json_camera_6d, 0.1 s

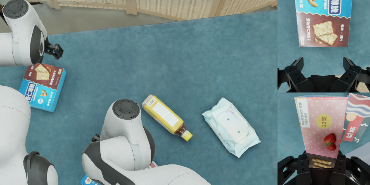R -99 216 1196, -21 53 82, 81 56 -16, 44. L -333 -137 1327, 0 28 96, -97 -22 7, 85. Camera 1341, 0 -28 -96
{"right": {"position": [-0.099, 0.216, 1.196], "rotation": [0.548, -0.630, 0.550, 0.811, 0.563, -0.162], "gripper": 0.044}, "left": {"position": [-0.333, -0.137, 1.327], "rotation": [-0.233, 0.933, -0.273, -0.972, -0.223, 0.069], "gripper": 0.085}}

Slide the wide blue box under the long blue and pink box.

{"right": {"position": [-0.075, 0.205, 1.187], "rotation": [0.527, -0.643, 0.555, 0.825, 0.543, -0.155], "gripper": 0.004}, "left": {"position": [-0.332, -0.131, 1.372], "rotation": [-0.234, 0.934, -0.269, -0.972, -0.224, 0.065], "gripper": 0.085}}
